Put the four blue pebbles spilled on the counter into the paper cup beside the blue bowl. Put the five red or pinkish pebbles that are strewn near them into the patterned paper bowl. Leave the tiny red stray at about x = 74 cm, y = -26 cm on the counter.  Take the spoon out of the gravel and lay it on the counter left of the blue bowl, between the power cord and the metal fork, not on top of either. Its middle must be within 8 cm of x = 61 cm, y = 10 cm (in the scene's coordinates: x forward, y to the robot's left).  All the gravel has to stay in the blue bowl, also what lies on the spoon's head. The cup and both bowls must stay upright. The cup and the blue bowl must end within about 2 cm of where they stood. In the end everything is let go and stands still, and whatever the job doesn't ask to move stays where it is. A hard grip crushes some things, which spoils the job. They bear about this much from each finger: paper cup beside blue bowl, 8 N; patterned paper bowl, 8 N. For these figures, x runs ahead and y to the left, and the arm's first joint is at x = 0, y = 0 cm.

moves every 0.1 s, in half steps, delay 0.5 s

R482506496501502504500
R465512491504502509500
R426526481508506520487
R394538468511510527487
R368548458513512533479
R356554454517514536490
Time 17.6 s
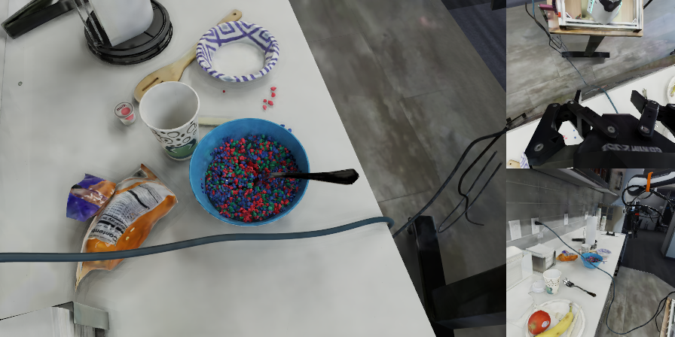C563 R564567320531593483489485402089e653492288

R350556454517516536481
R352556455517518538490
R367550462515516534484
R382544469516516530493
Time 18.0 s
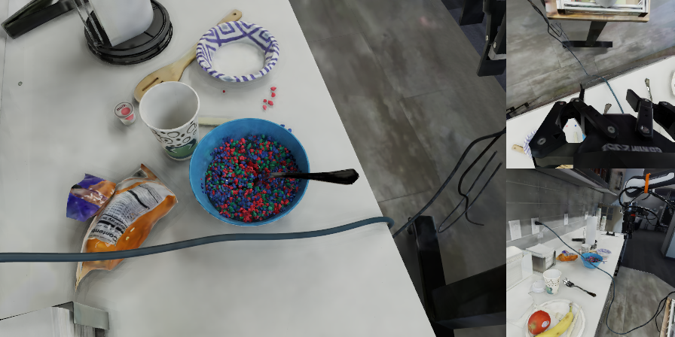C563 R551571317519597487488490401075e650492288

R414532480514512521492
R437522489511510517500
R464510499508506510500
R483502505507504506500
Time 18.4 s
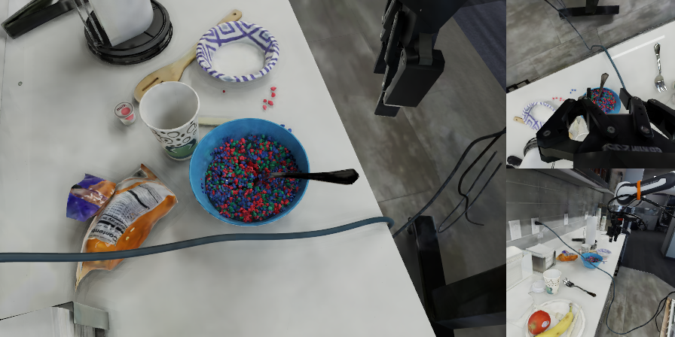C563 R531578311501600495483495402055e646493287

R492498507505502503500
R497498505
R497498505
R497498505
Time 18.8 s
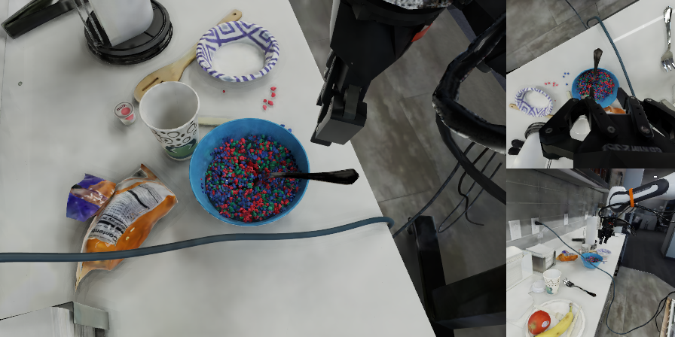C563 R518584306490599500478498402047e641494286

hold
hold
hold
hold
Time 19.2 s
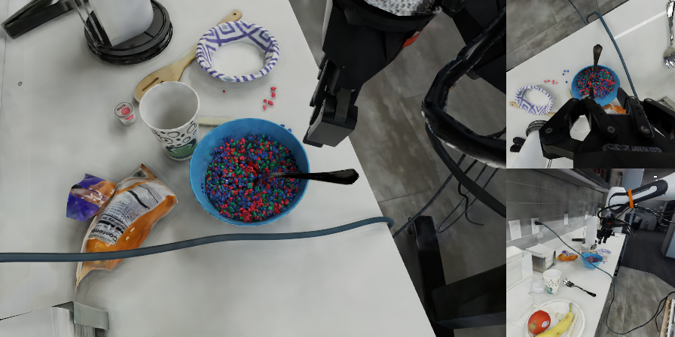C563 R516584307488599501477499403047e640494286

hold
hold
R511512498501500504500
R519522496502502511500
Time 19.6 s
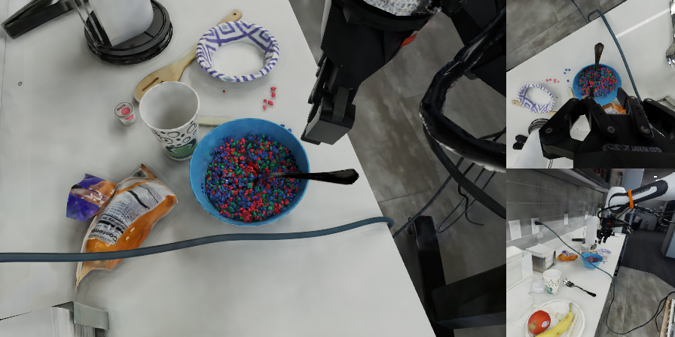C563 R516584307488599503477500403047e640494286

R544546493506502522500
R566562487508502532500
R590578482510502541500
R606588479509502545500
R593594483508502540500
R571598490506502532500
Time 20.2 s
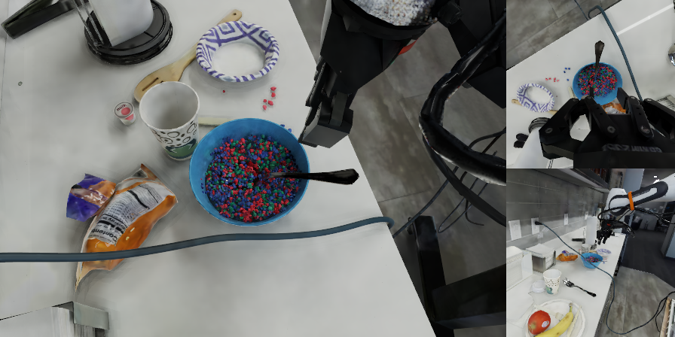C563 R515587308483598504476500403047e643494285

R535586501504502519500
R502576511502502511500
R483554515
R474540517
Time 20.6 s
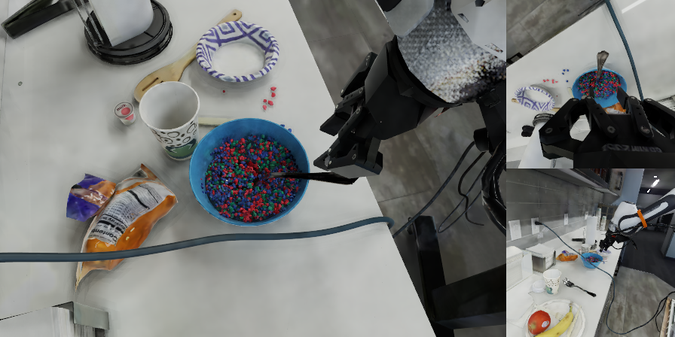C563 R524601305462592510475501403047e650492285

R476524517
R478510516
R482500517
R484498517
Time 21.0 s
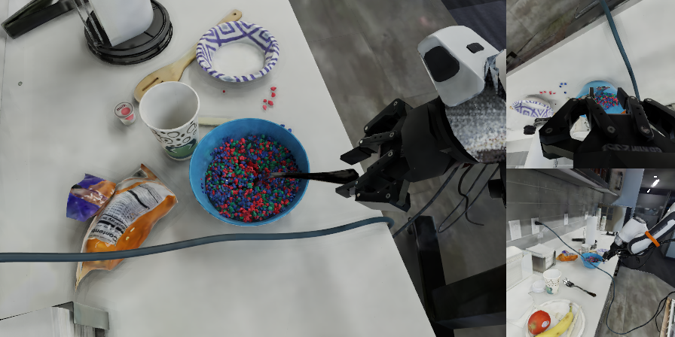C563 R529613304454588512476500403047e650492285

R487498516
R487498516
R489500514
R492502509
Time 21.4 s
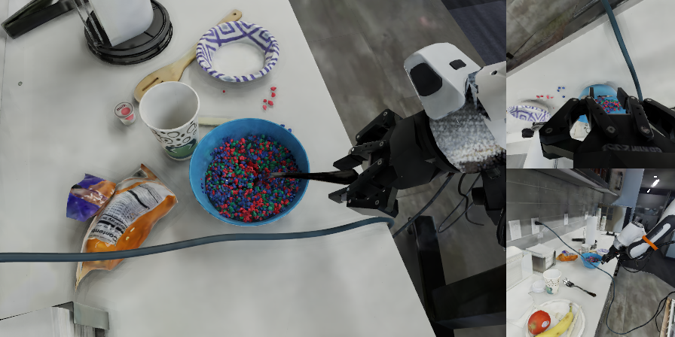C563 R528616304454588511475500403047e646493286

R497502505
hold
hold
hold
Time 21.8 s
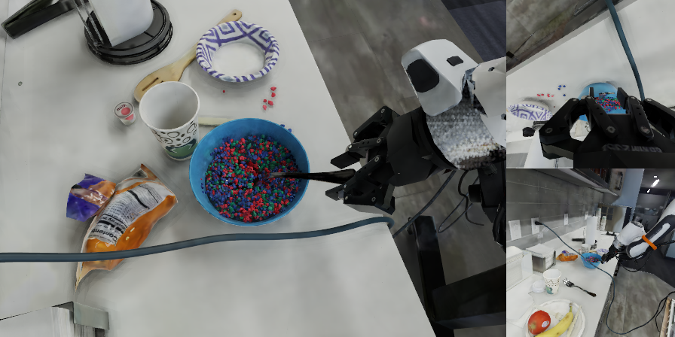C563 R527616305454588512475500403047e646493286

hold
hold
hold
hold
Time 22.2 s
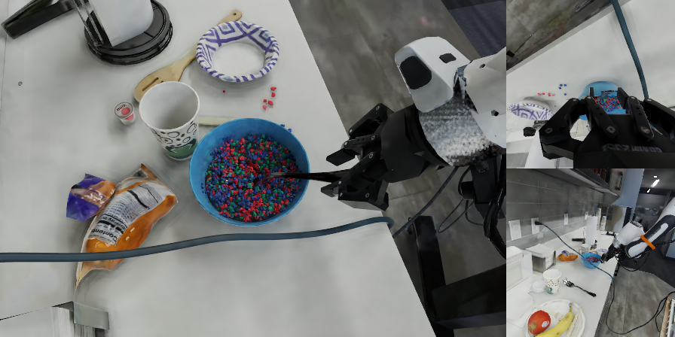C563 R526616306454588512475500403047e644493286

hold
hold
hold
hold
hold
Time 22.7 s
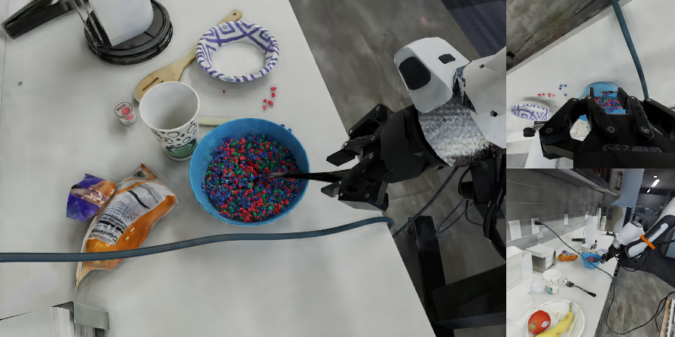C563 R526616306454588512474500403047e644493286

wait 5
R502502498498500500460
R502502498498502500460
R502502498500500500460
R501502496500500500467
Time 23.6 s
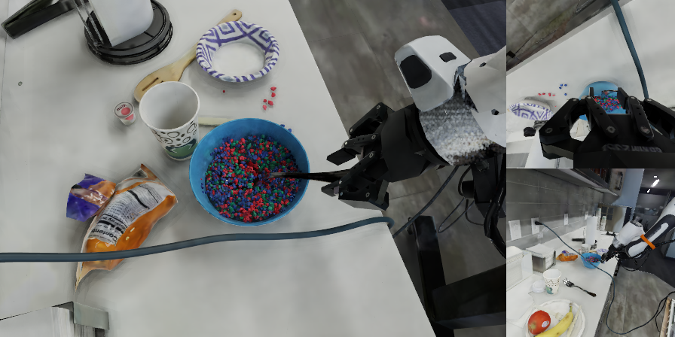C563 R526616306454588512474500403047e645493286

R501502496500500500477
R501502496500500500478
R501502496500500500478
hold
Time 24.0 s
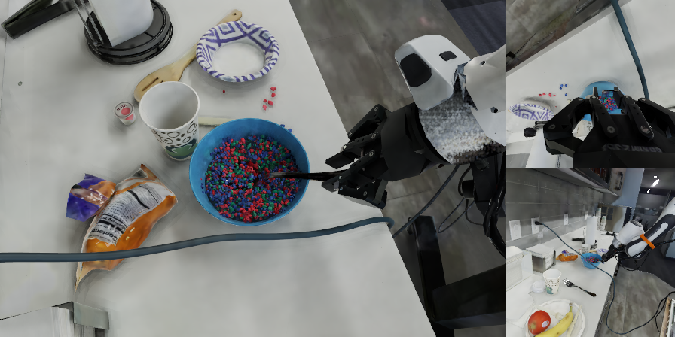C563 R526616306455588512474500403023e645493286

hold
hold
hold
hold
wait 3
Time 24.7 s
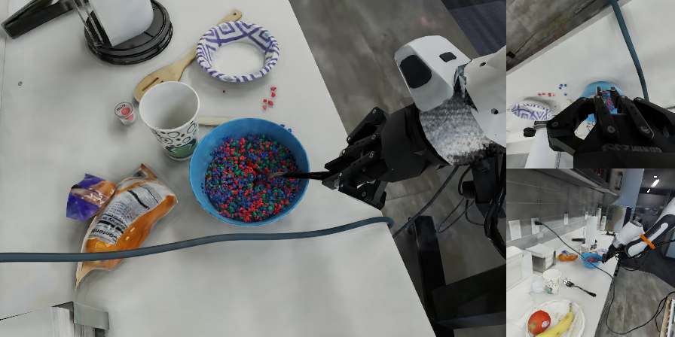C563 R526616306455588512474500403023e645493286

R502488500498500498490
R502472502499500496490
R502456502498500491490
R497440504498498489490
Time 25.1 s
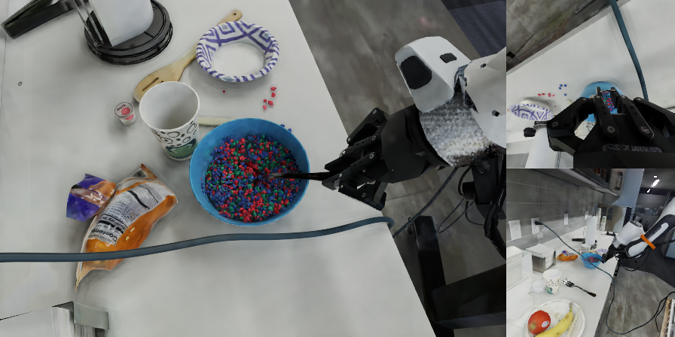C563 R526616306455588512474500403023e645493286

R487430505497498487490
R478428508493496482490
R472432508492496478490
R467438510491496474490
R463444511490496471490
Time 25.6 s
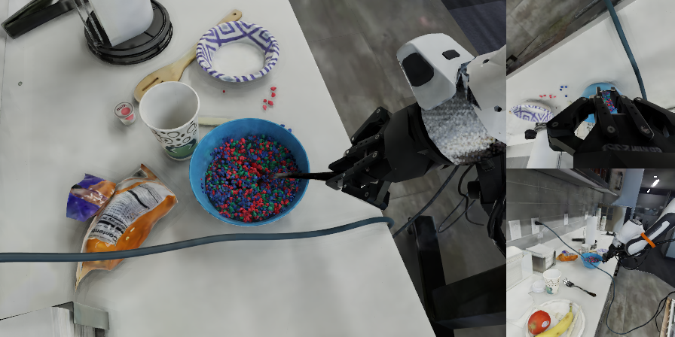C563 R528613306459590512473500404023e648492285

R459448510490496471490
R453452509488496471490
R447458509488496471490
R443462509486496469490
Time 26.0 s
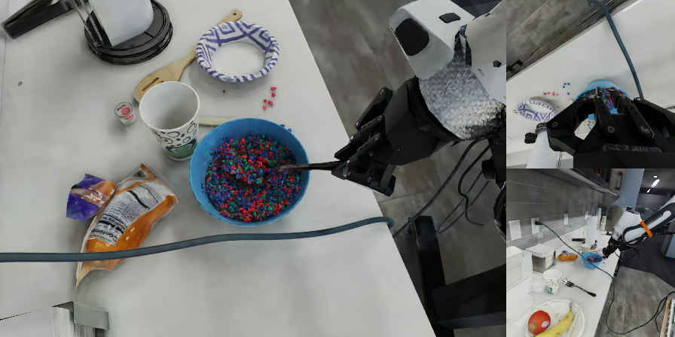C563 R528606306468594510473501404023e651492284

R439464508485496466490
R435466509485496466490
R431468508483496466490
R429470508483496464490
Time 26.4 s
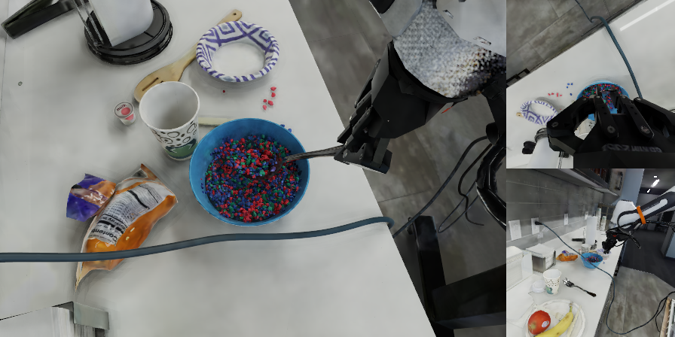C563 R527596307485599507472502404023e648493285

R427470509483494464490
R427470509481494463490
R427470509481496465490
R447464501485494476490
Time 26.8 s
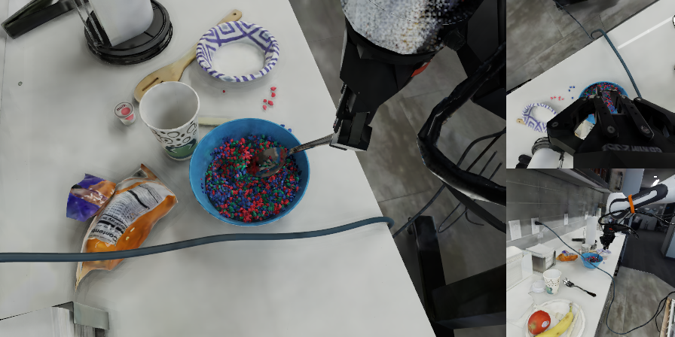C563 R524590308503600502472503404023e637496286

R467456493486492489490
R483430466492484509490
R492400441495476523490
R497392405498466538490
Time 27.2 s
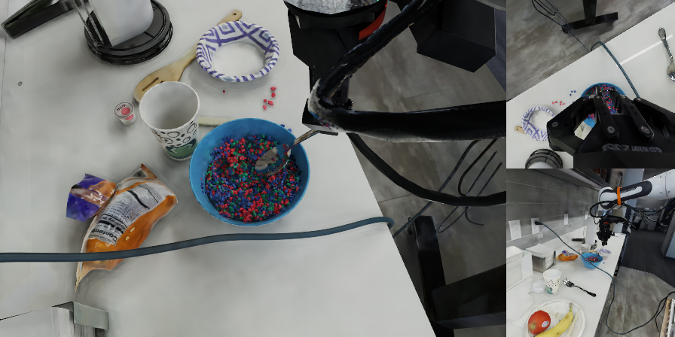C563 R520584309524597497472504404023e623502288

R504398382500460549490
R514442366501456555490
R525484362502456558490
R531528363501458555490
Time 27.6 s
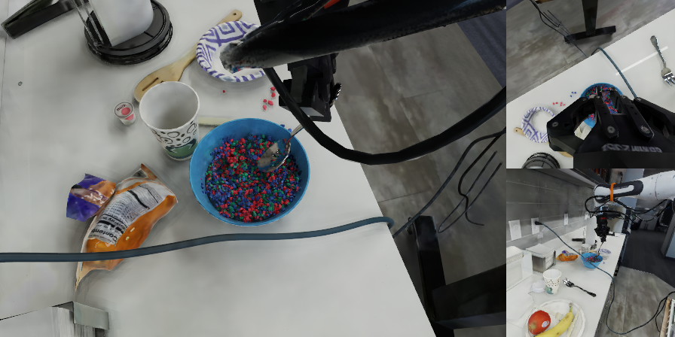C563 R518577307526596497475503403023e619505288

R534556366499460555490
R526594387498466547490
R519622408498472540490
R504652444498480528490
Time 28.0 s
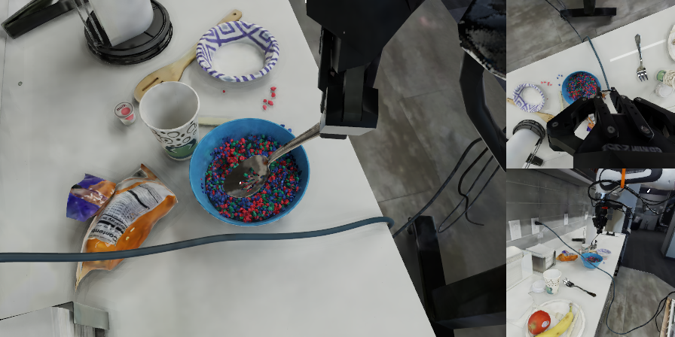C563 R516563291505600500490500401023e632498284

R492670470498486518490
R480672488498492510490
R467670491498494508490
R471646494499494506490
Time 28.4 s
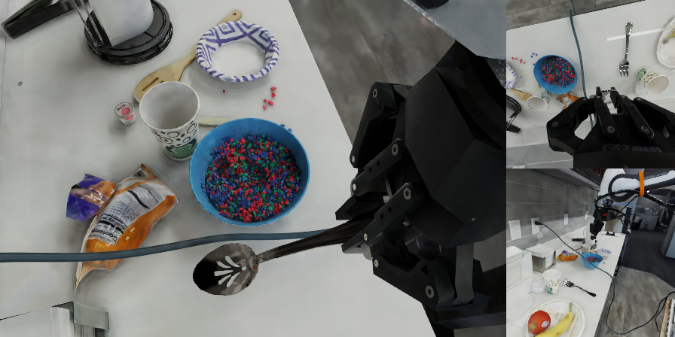C563 R519573268478598498508500400023e649492280

R478624496499494506490
R494596499499494506490
R504576503499496506490
R511572504499496504490
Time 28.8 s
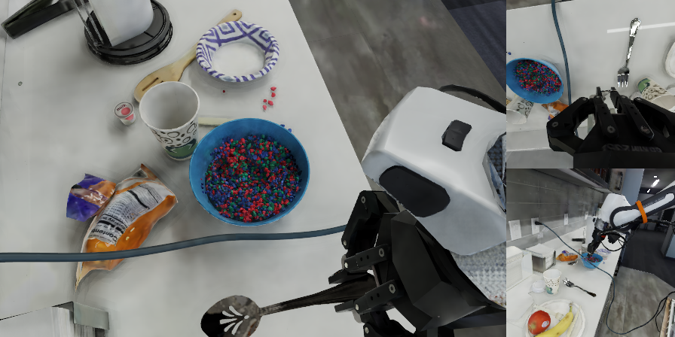C563 R520595264473596497512500401023e648492280

R515576505
R511578504
R509580504
R501566504
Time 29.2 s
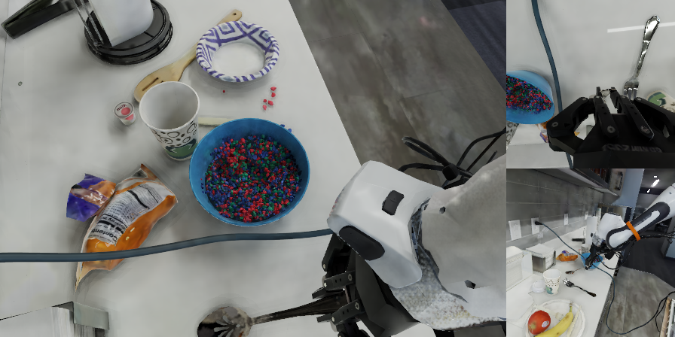C563 R520615263472596496512500401023e639495279

R495552503
R489534502
R485520503
R485512503501496504520
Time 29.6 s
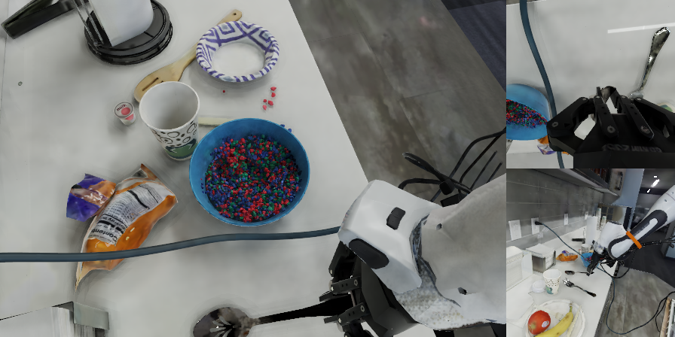C563 R524624263472596496512499401023e635496279

R485508503501496504520
R485508503502496502520
R485508503501496504512
R485506503
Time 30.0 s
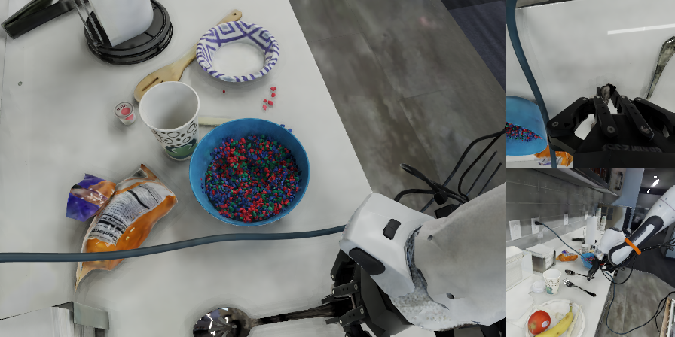C563 R526631264472596496512499401022e632498278

R487504505
R491500504
R491498504
R494496501
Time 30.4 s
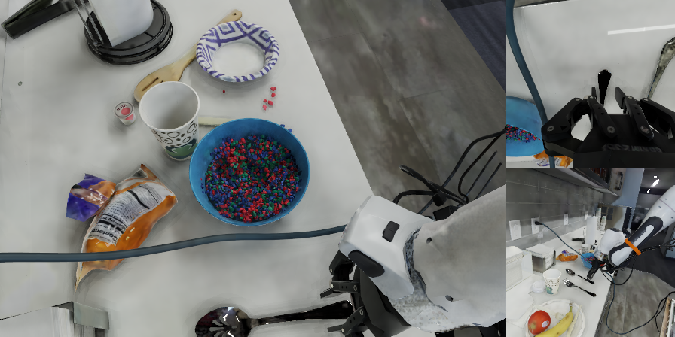C563 R525632263472596496513500401042e631498278

R496496499
hold
hold
hold
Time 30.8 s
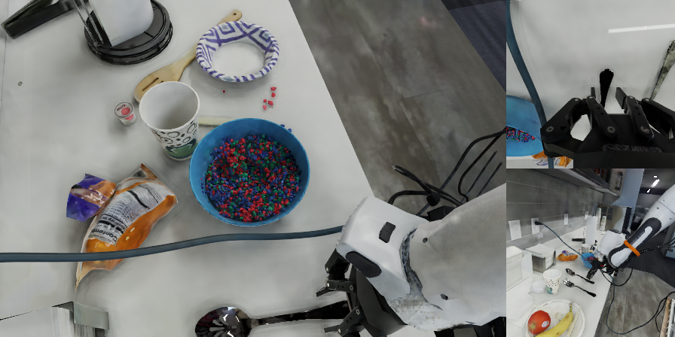C563 R524633264471596496514500401042e630498278

hold
hold
R506480501499500496500
R510460502499500494500
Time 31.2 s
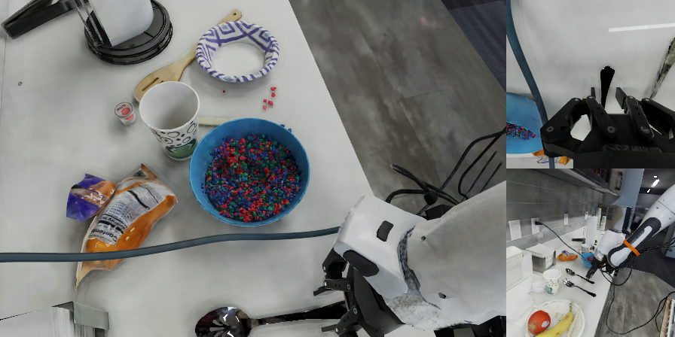C563 R524632264470595496514500401042e630498278

R519416506500504488500
R528374512501506486500
R527362536499524484500
R525368558499540484500
R515410585499560485500
R503450605499572485500
R494480615499580485494
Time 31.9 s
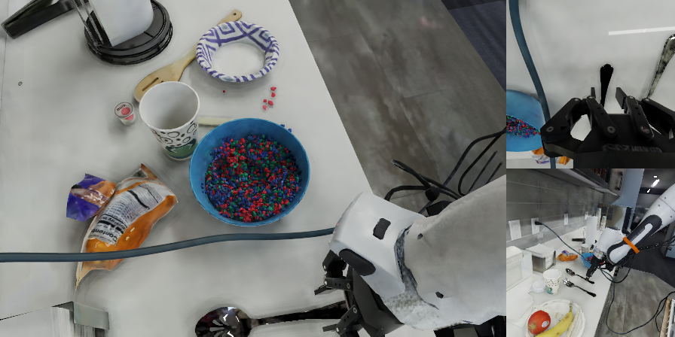C563 R524628264474596497515500401042e633497279

R488494618497584485494
R480496616495586487493
R474496613495586487500
R470500614495586487500
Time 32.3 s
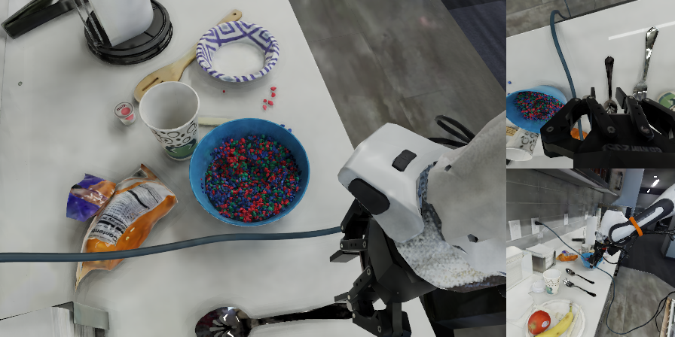C563 R525610273481598500496499400042e643494280

R466502615492584488500
R459510618492582490500
R452518621489578492500
R444528621489574494500
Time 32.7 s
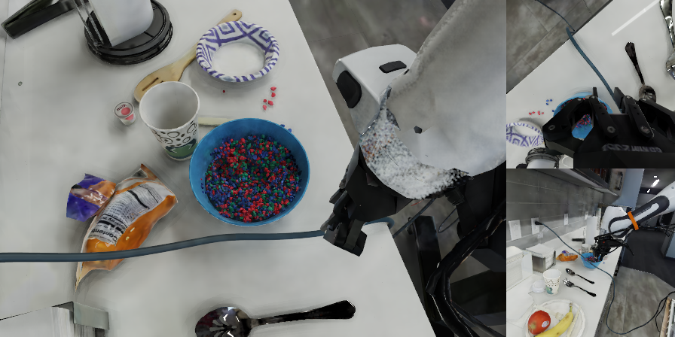C563 R524608291488599505456499410035e640494283

R438536622489570494500
R434540621489566496500
R430544620489564496500
R435556597488556498500
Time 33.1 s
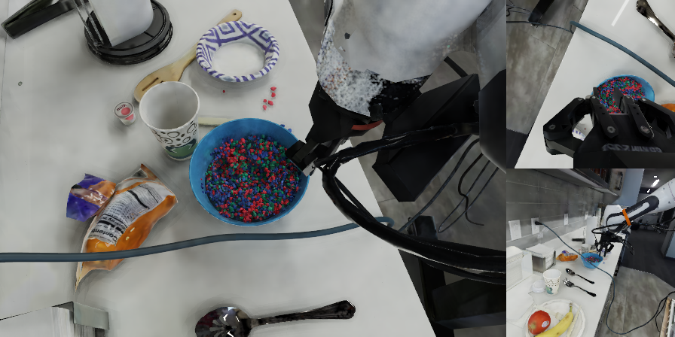C563 R519608313495600506421500439034e631498287

R439568575488548498500
R453586531490534498500
R464596497492524498500
R473582480494516501500
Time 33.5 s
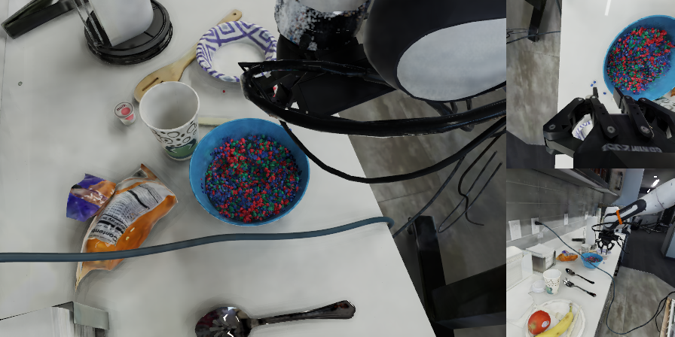C563 R512612334499600505406500467034e620505292

R478562477493510503500
R483532482493508503500
R486512487493508505500
R486500489495508505500
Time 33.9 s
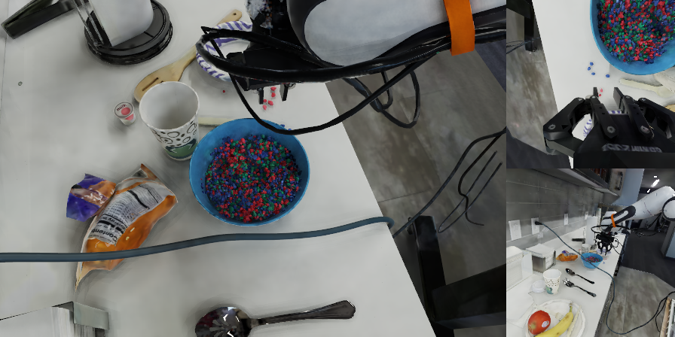C563 R507623344501600503401501484034e610514296

R488498487495508505500
R490500488495508505500
R490502488495508505500
R492502488495506503500
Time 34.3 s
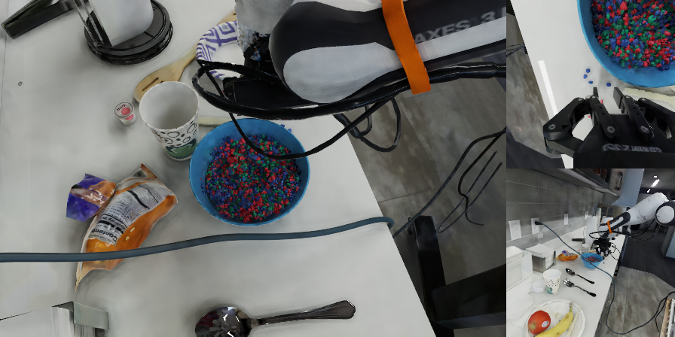C563 R506631342502600503401503485034e606518296

R496502491
R499502494
hold
hold
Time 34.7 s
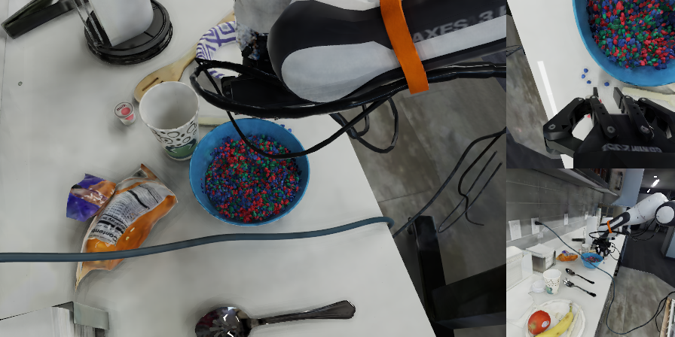C563 R505631342501600502401501487034e605518296

hold
hold
hold
hold
